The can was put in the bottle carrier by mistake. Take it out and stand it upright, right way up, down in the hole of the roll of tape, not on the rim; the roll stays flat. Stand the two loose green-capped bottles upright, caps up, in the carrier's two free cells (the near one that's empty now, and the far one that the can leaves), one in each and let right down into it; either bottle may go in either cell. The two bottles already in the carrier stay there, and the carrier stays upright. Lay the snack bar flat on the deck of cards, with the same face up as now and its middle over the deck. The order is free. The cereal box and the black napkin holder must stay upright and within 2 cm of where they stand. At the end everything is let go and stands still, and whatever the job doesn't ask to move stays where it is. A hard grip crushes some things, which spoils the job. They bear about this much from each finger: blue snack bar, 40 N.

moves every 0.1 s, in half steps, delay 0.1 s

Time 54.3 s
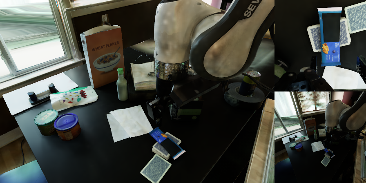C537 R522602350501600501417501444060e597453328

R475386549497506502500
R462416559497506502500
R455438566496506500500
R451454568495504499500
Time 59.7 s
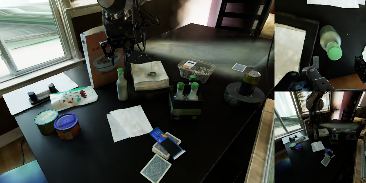C537 R480589418500600500407500463055e568474352

hold
hold
hold
hold
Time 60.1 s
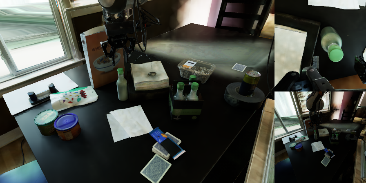C537 R481589418500600500407500463055e568474352

hold
R496510500
R496522500
R497532502
R493542504
R490548506
R486552508
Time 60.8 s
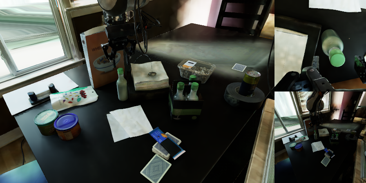C537 R482591417501600499407501463055e568474352

R484552509
R484550509
R485540511
R485530511
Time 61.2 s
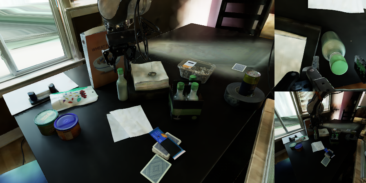C537 R482597417502600499407501463055e566476353

R485520511
R485512511
R485510511502500503460
R485510511502500503460
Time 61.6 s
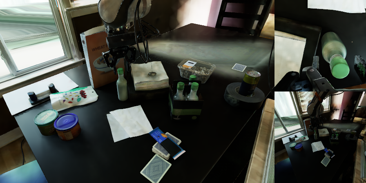C537 R481599417501600499407501463054e565477354

R489510509501500502460
R491510508501500502460
R492506507500500500469
R494504506500500500475
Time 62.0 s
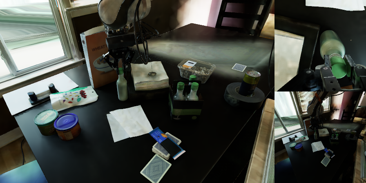C537 R480599417500600500407500463025e565478354

R496504505500500500475
R499504503500500500475
R501504502
R503504501
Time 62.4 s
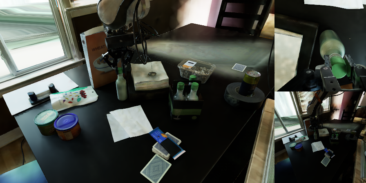C537 R480599418500600500407500463025e565478354

R503504501
R502504499
R502480499
R502458499
R503412498
R505368497
R510334494
R516358491
R522358490
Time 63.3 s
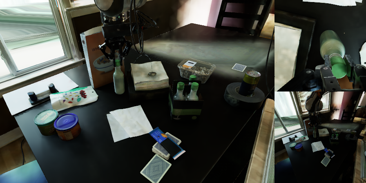C537 R477588419499600500407499463025e567475353

R534360487500502496490
R545348486500506496490
R563352482501508495490
R579360477501510495490
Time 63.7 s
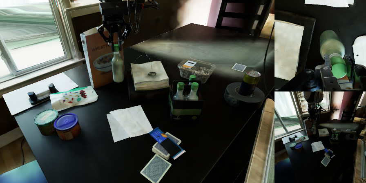C537 R479571418498600499407498463025e572469350

R596386470501510495490
R611410464501512495490
R618430460503512494490
R625446457503512494490
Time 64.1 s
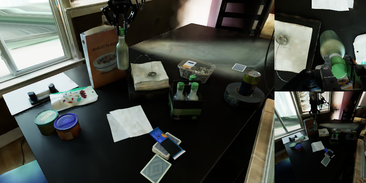C537 R486556417498600498406497466025e581463346

R631456454503512494490
R632462453502512496490
R634468452502512496490
R634472452503512498490
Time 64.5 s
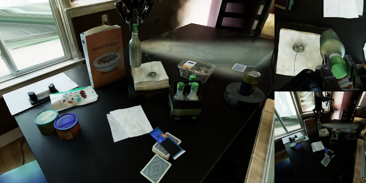C537 R500552413499600498405499469025e591457341

R628476454506512499490
R626480455506512499490
R624482456507512500490
R622484455507510500490
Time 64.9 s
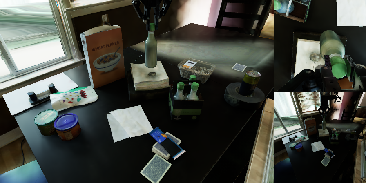C537 R515551409501600497404500473025e602452335

R617488458508510502490
R604490460506508503490
R593494465506508503490
R580494470506508503490
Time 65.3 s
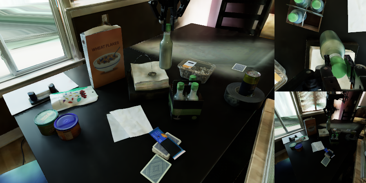C537 R528551405501600497403500476025e612450329

R568494474507506500490
R555492480507506500490
R543496482507504500490
R536500486508506502490
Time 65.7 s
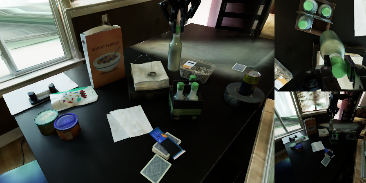C537 R535551402501600497403500477025e618450326

R534504487507506500490
R533506490507506500490
R533506490507504500490
R532502491507504500490
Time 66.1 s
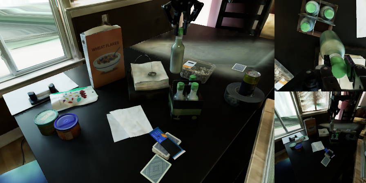C537 R537554401501600497403500478025e620450325

R527496491505504501490
R524492493505504501490
R522488494506504503490
R519488493508504502490
